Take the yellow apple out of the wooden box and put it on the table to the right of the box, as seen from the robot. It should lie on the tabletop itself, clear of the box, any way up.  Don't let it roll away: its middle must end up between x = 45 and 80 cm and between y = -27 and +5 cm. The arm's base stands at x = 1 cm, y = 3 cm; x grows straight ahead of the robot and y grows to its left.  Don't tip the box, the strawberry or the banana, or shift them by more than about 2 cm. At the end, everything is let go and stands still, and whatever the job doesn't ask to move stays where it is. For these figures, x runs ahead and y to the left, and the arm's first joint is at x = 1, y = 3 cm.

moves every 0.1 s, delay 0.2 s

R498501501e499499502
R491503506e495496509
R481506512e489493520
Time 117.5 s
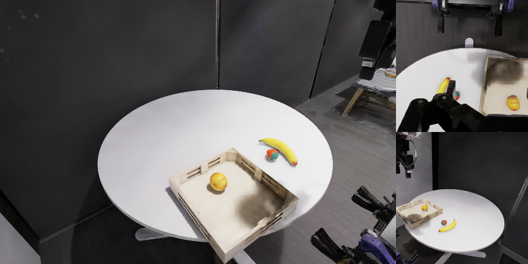C535 R589547357504600496421501439084e657460264

R468511520500500501500e481488533
R454517527499500502500e472486548
R441524533e461485560
R430533537498501502500e451487571
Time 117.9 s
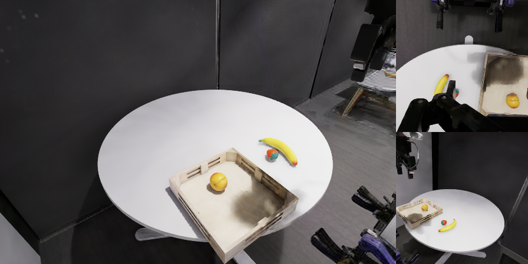C535 R585549360504600497422501438084e654459268

R421543539497502502500e441492578
R415554539497502502500e432500582
R412564538497503502500e425509582
R411574535498503501500e419520580
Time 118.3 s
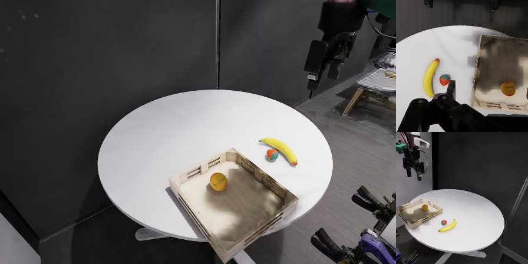C535 R568559369502600498422500437084e643456284

R412583530498503501500e416530574
R414590523499503501500e414540567
R419595517499503500500e415548558
R427596513500503500500e419555548
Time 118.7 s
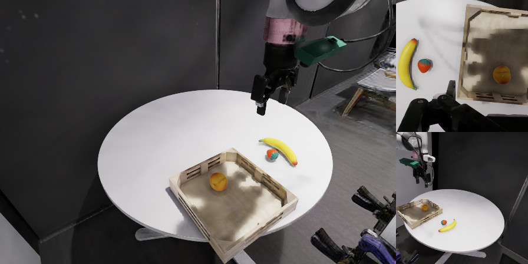C535 R544580376500600498422498437084e622460304

R436594509501503500500e425558539
R445589506502503500500e433559529
R454581503502503500500e443556521
R463569501502502500500e453550514
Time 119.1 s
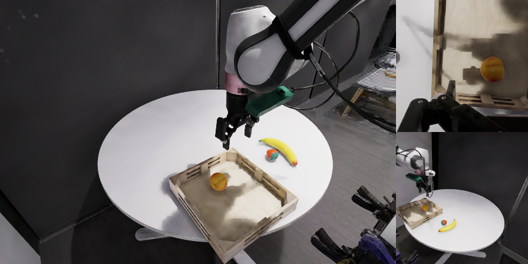C535 R525608377500600498422498438084e601473318

R471553502e464541509
R479535503e475529505
R486517505e485517501
R491505506
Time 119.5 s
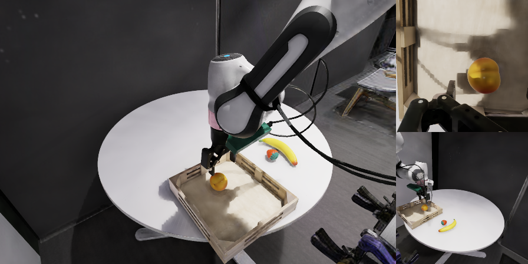C535 R516629375500600499422500438084e588486323

R494499506
R495497505
R496498503
R498500501
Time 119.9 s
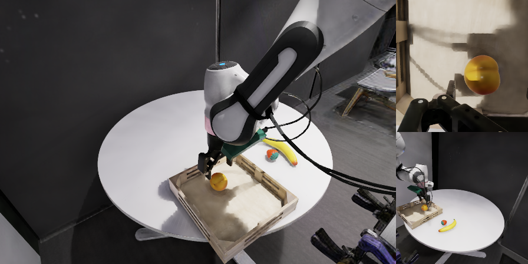C535 R513632376500600499421500438084e585490323

R499501500
hold
hold
hold
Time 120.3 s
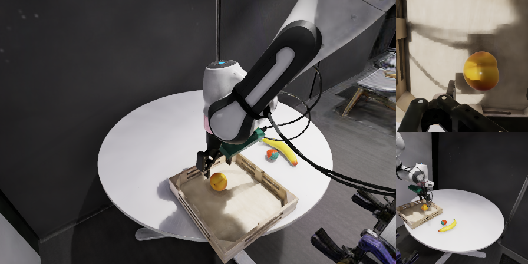C535 R513632376500600500421500439084e584490323

hold
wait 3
R500514500
R501529501
R500540501
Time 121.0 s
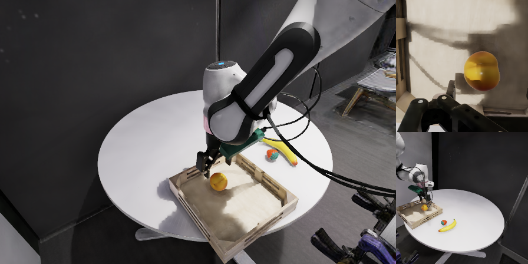C535 R513632377500600500421500439084e584491323

R498545502
R496540503
R495531504
R494519503
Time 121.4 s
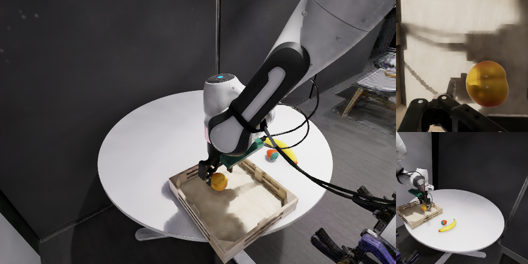C535 R514642376502600499420501440084e581496325

R493510503
R494504503
R494501502
R496501501
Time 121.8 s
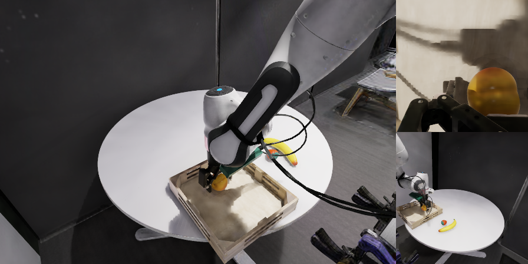C535 R514649377502600499420501440084e579501326

R497501501
R497501500500500502460
R497501500500500502460
R497501500500500502460
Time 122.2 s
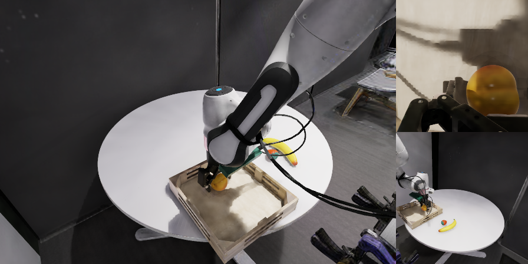C535 R513649377502600500420501440083e579501326

R498501500500500501460
R499501499500500501460
R500501499500500500460
R501501498500499500460
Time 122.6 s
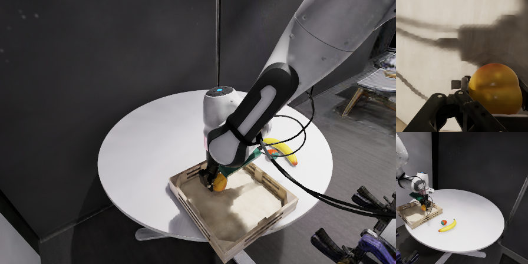C535 R513649377501600500420500440054e579502326

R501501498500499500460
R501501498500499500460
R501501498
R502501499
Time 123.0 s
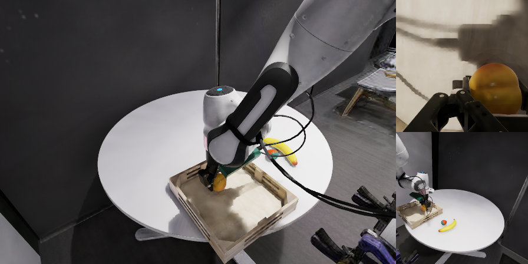C535 R512649377500600500420500440052e579501326

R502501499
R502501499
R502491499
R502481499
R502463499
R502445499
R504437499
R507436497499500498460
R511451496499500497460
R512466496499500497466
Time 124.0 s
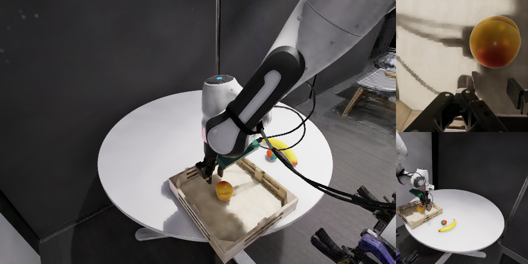C535 R510639378498600501420499440038e581496325

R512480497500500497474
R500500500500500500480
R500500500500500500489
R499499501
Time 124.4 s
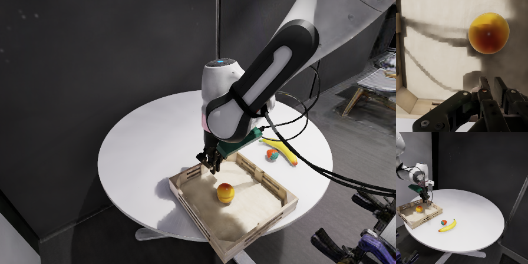C535 R510631377497600500420498440006e584490323

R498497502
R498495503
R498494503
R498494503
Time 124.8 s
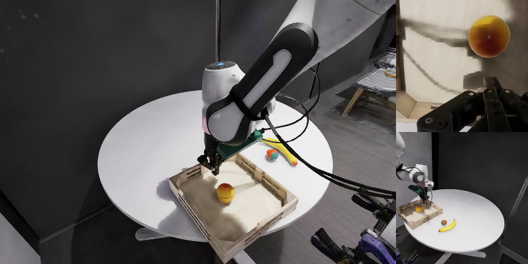C535 R510632377498600500420498440000e584491323

R503494497500500500540
R507494489500500499540
R511495483500500499540
R514494479501500499540
R515493479501500499540
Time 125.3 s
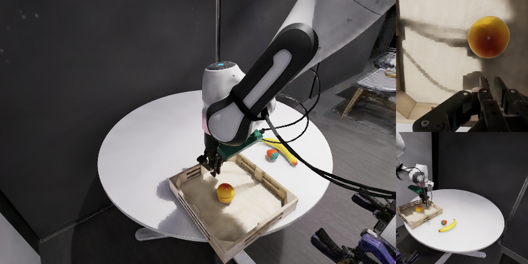C535 R511633376498600499420498440014e584491323

R514492481501501498540
R513491485501502498540
R511491488501502499540
R511491490501502499533
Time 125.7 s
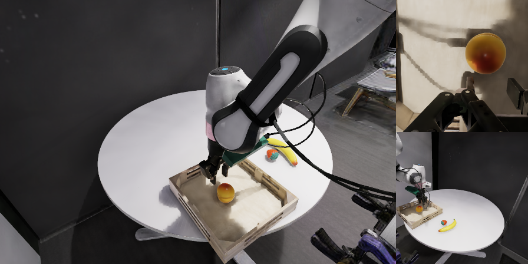C535 R513634371499600499421498438047e584489321

R511492490501502499524
R511492490501502499516
R509492491501502499508
R507492493501503499500
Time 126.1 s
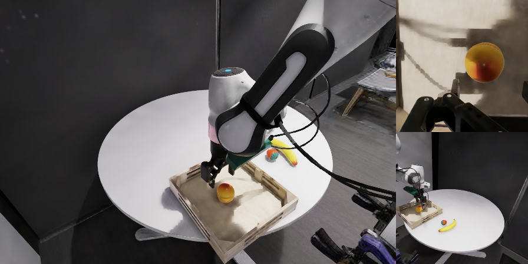C535 R515634368499600499422499438080e585487320

R505492495502503499500
R504492497502503499500
R504492498502502499500
R505492499
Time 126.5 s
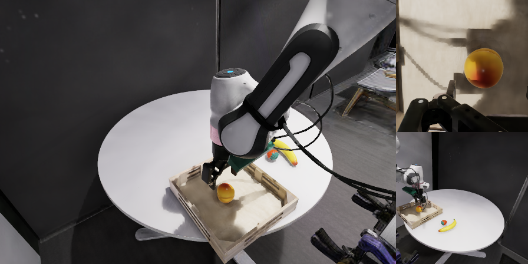C535 R516634366499600499421499438084e585486320

R505492500
R505492500
R504494500
R503497500
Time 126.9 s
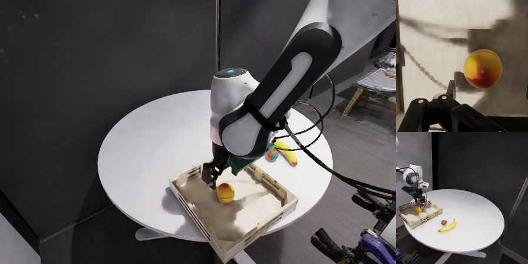C535 R516633366499600500421499439084e586486319

hold
hold
R500502501
R499502501
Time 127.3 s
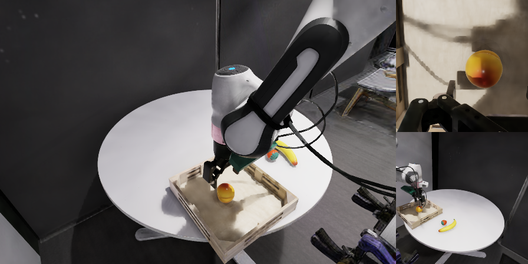C535 R517631366500600501420500440084e586484318

R499501501
R498501501
R499501501
R499501501
R498501501
R499501501
R499514500
R499525500
R499525500
R497529501
R495528501
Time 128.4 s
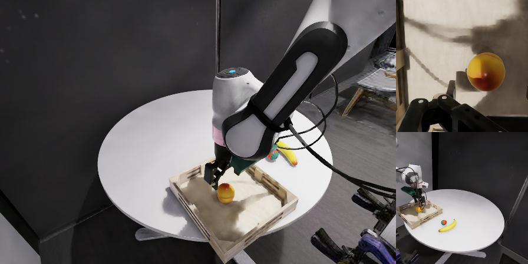C535 R519634366501600501420501440084e585485318

R493526502
R492524502
R492517501
R492515501
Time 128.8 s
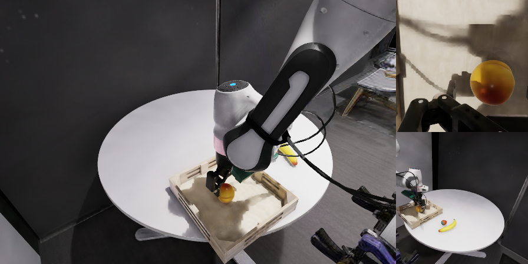C535 R520641366501600501420502439084e583490319

R492513500
R492513500
R492514500
R492512500
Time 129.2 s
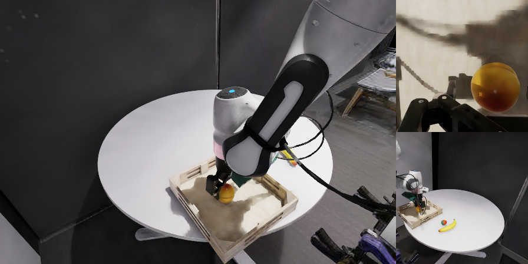C535 R519644366502600501421502439084e581492320

R493511500
R493511500
R493509500
R493507500
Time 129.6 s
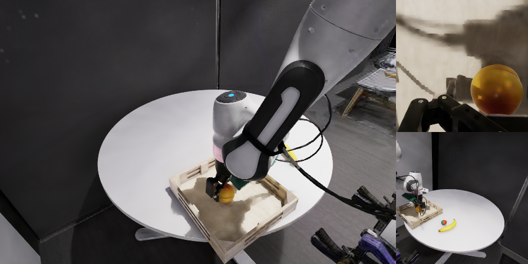C535 R519647366502600501421502439084e580494321

R493506500
R493505499
R494504499499501502460
R496503500499501501460
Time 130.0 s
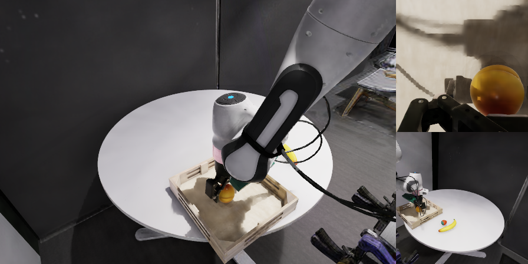C535 R519648366501600501421502439084e580495321

R498502500499501501460
R499501500499501501460
R500500499499501500460
R501500499499500500460
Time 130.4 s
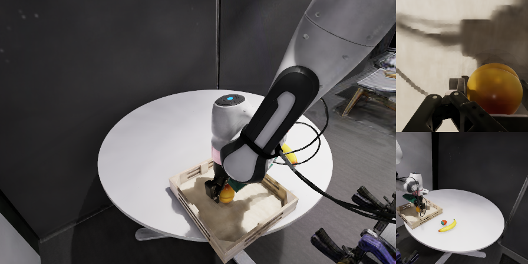C535 R517649366500600501420501440060e579496322

R501500498500499500460
R501500498500499500460
R502500498500499500460
R502500498
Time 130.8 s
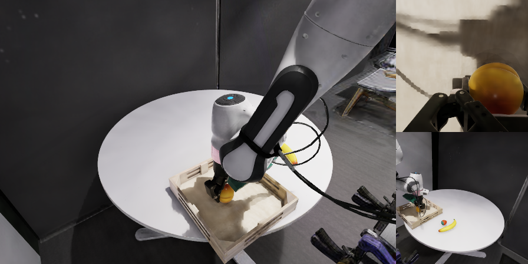C535 R517649366500600501420500440054e579496322

R502500499
R502500499
R502500499
R502500499
R502500499
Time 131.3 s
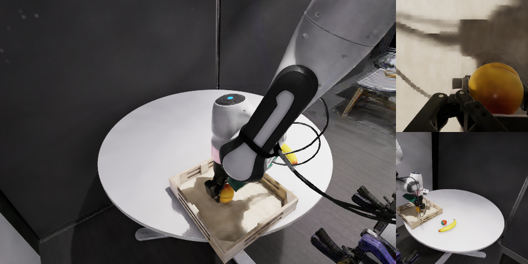C535 R517649366500600500420500440054e579496322

R502500499
R502500499
R502500499
R502500499
R502500499
R502500499
R502500499
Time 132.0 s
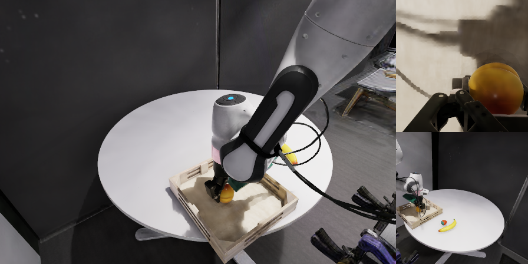C535 R517649366499600501420500440054e579496322

R502500499
R502500499
R502500499
hold
R501496499
R501491499
R500481499
R499470500
R498457502
R497446503
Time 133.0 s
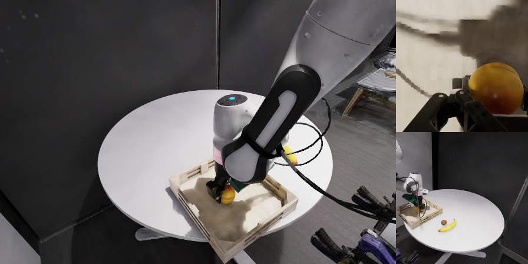C535 R518648365500600500420500440054e580495322

R498443503
R500445503
R501457503
R502470503
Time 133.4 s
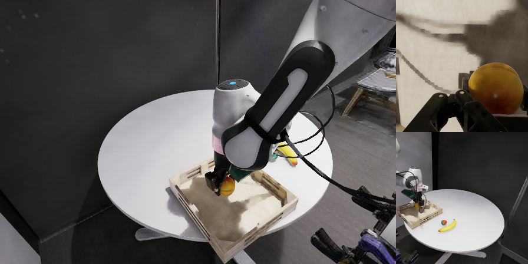C535 R517638365499600500420499440054e584488320

R502481503
R501488504
R500490505
R498490506
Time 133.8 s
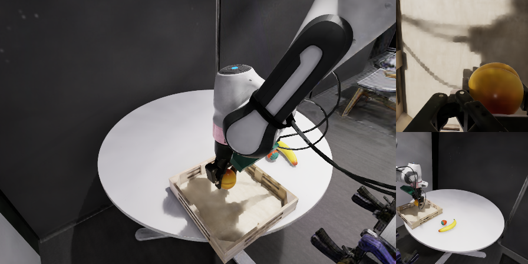C535 R518631364499600500420499440054e587483318

R497489507
R497490506
R497492505
R497495504
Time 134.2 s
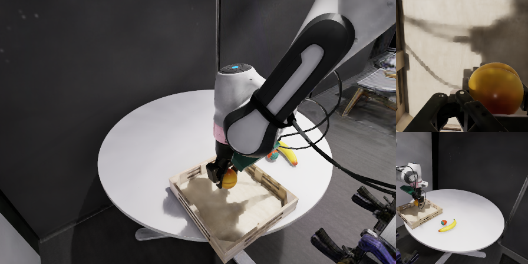C535 R518630365499600500420499440054e587483317

R498499503
R499502502
R499503501
R499503501
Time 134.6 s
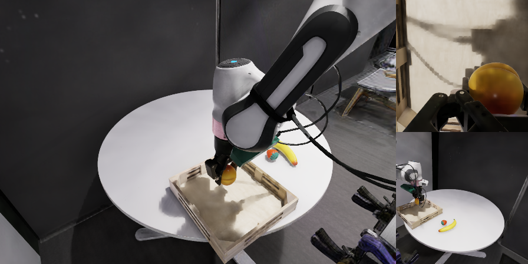C535 R518628365499600500420500439054e588482317

R499503501
R499503501
R499503501
R499503501
